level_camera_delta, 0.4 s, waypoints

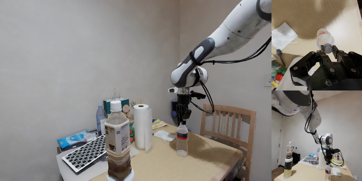R 267 306 748, -3 100 0, 14 1 -99, 29. Camera 515, -1 14 99, 100 4 0

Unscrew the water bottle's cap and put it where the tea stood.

R507475499499496497472
